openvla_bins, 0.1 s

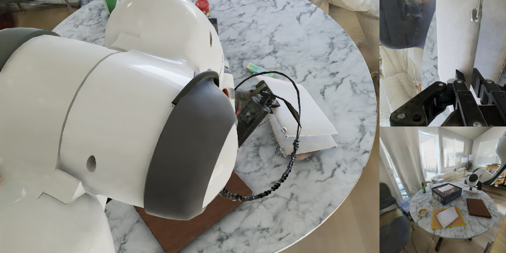R 197 -46 917, 81 2 59, -45 66 60, 17. Camera 869, -9 -55 -83

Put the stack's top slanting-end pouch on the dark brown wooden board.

119 128 121 129 134 136 0
